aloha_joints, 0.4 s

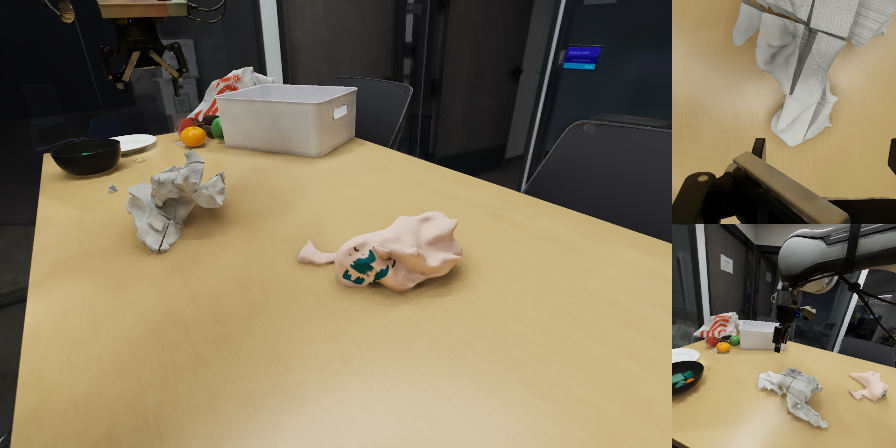R joints 31 42 13 -58 -11 99 -26, 593 461 221, 0 -2 -100, -93 38 -1, 88. Camera 163 -325 344, 70 54 -46, 59 -81 -3
[0.534, 0.726, 0.234, -1.007, -0.192, 1.728, -0.447, 1.00]

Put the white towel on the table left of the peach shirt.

[0.538, 0.744, 0.234, -0.986, -0.176, 1.730, -0.467, 1.00]
